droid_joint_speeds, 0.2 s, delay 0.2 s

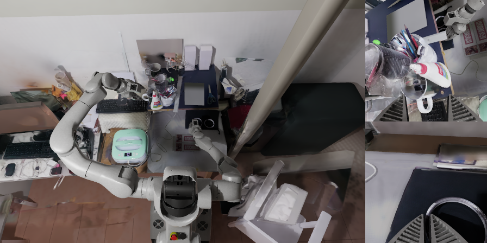R joints -21 -17 -55 -59 52 -15 -23, 686 -75 38, 75 13 -65, 17 -98 0, 6. L joints -98 68 140 -100 -34 9 -62, 593 261 567, 41 -34 -85, -87 12 -47, 58. Camera -183 -16 1597, 49 1 -87, 3 -100 0

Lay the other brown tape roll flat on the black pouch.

[0.01, 0.06, -0.01, 0.13, -0.02, 0.07, 0.05, 0.99, 0.00, 0.00, 0.00, 0.00, 0.00, 0.00, 0.00, 0.50]
